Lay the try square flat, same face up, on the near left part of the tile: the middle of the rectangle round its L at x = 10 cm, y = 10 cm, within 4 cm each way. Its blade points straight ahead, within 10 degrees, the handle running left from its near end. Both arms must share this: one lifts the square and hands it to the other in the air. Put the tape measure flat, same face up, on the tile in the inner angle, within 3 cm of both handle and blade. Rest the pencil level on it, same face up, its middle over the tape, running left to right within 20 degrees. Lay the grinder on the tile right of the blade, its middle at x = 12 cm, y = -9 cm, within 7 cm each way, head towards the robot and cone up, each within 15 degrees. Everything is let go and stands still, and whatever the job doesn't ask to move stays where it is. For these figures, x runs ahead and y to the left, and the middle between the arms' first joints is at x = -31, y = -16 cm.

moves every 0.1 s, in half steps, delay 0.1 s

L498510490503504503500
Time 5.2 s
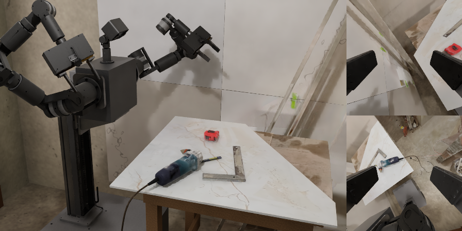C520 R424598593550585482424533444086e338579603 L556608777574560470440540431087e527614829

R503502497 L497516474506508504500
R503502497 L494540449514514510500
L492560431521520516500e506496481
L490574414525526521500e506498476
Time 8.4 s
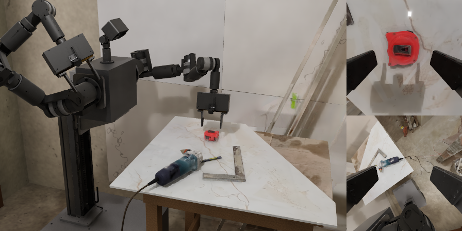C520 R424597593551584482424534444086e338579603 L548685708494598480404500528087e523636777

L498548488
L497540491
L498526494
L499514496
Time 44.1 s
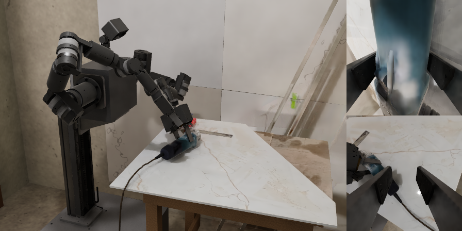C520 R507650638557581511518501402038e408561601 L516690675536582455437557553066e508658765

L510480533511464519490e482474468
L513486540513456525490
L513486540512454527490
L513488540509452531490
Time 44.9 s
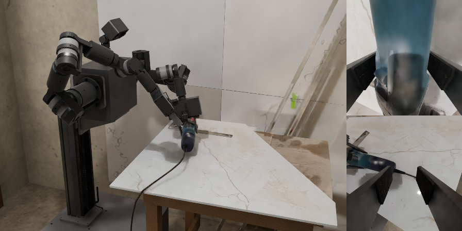C520 R507650638557581511518501402038e408561601 L521685690519597486402520505066e506646757

L507496525496450531490
L506498521495452532490e523494522
L504498518490452531490e527500528
L505498513488450530490
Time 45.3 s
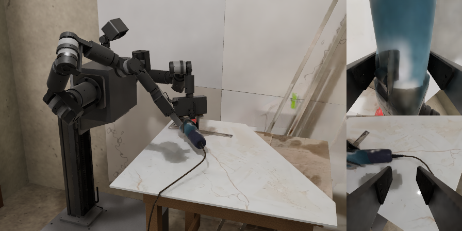C520 R507650638557581511518501402038e408561601 L522684695501599486405497469066e509645759

L503502509485452529490
L499504504482452528490
L501504502482450528490
L501504502479452525490e510554545
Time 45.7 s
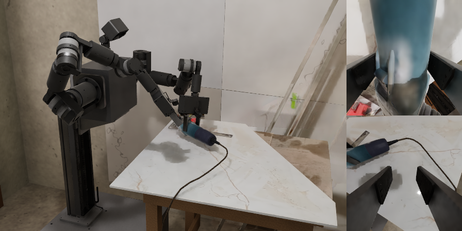C520 R507650638557581511518501402038e408561601 L522684697488596473425474439066e511652766

L500506500476450522490e506564551
L502508499473450520490
L502508499471452519490
L503506501474454516490
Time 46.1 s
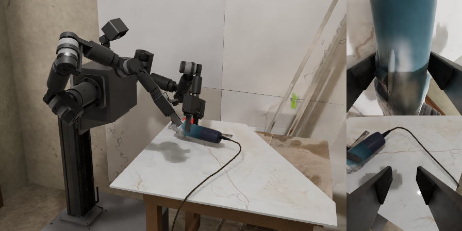C520 R507650638557581511518501402038e408561601 L522685696488587452456452424066e511665775

L503506501475458513490
L500506500482470509490
L500504500489480506490
L502500499494492502490
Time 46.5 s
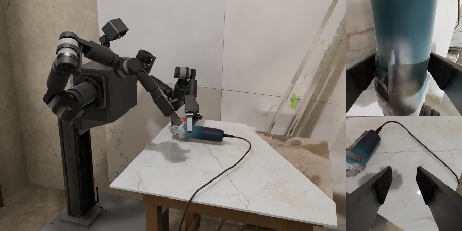C520 R507650638557581511518501402038e408561601 L523687697496579438480439423066e505677781

hold
hold
hold
hold
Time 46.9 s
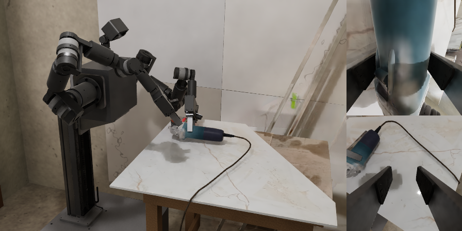C520 R507650638557581511518501402038e408561601 L523687697497578437481438424066e503679782

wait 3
L500502500
L500504500
L499510498
L499514498498498501490
L500516500
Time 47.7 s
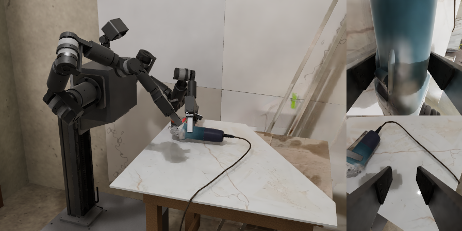C520 R507650638557581511518501402038e408561601 L523688696497577437482437424066e503680782

L500516500
L500512500
L500508500
L500504500500500500514
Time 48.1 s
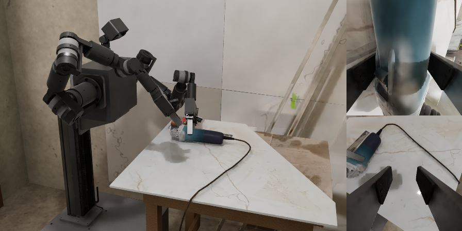C520 R507650638557581511518501402038e408561601 L523691696497577436483436425066e502681783

L500502500500500500514
L501500502500500500506
L499502503
L499496509
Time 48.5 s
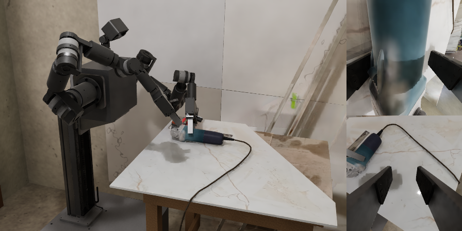C520 R507650638557581511518501402038e408561601 L523690696498576435484436425080e502681783

L499486515
L500466530
L502452542
L501448544
